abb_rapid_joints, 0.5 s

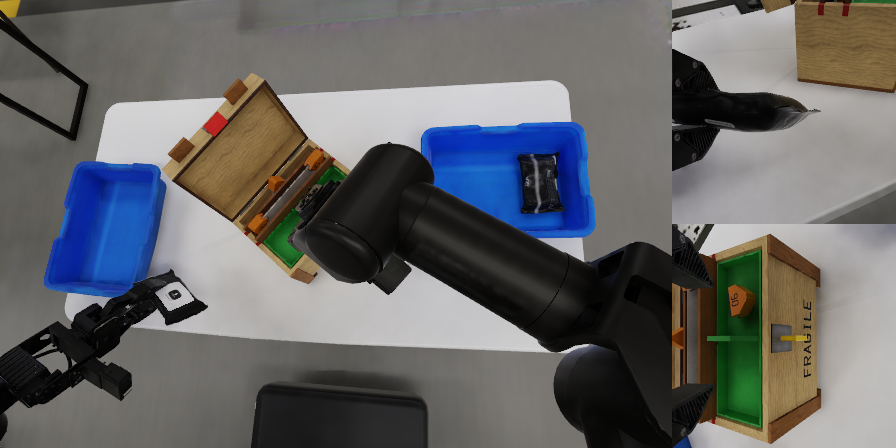R joints -81 -38 78 -101 82 -66 24, 470 -39 210, 28 35 -89, -79 61 -1, 83. L joints 93 79 49 -136 -28 18 -11, 324 298 128, 60 -29 -75, -67 33 -67, 23. Camera 296 -199 855, 23 18 -96, 6 -98 -17
T_ROB_R: MoveAbsJ [-81.0,-37.8,77.5,-100.9,82.1,-65.9,23.9], vmax, fine, tool0;
T_ROB_R: g_MoveTo 82.5;
T_ROB_L: MoveAbsJ [93.2,79.2,48.9,-135.7,-28.4,18.1,-11.3], vmax, fine, tool0;
T_ROB_L: g_MoveTo 23.4;

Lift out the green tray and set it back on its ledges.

T_ROB_R: MoveAbsJ [-78.8,-35.6,78.9,-98.5,86.5,-63.4,21.8], vmax, fine, tool0;
T_ROB_R: g_MoveTo 34.0;
T_ROB_L: MoveAbsJ [93.2,79.2,48.8,-135.9,-28.4,18.3,-11.3], vmax, fine, tool0;
T_ROB_L: g_MoveTo 0.0;
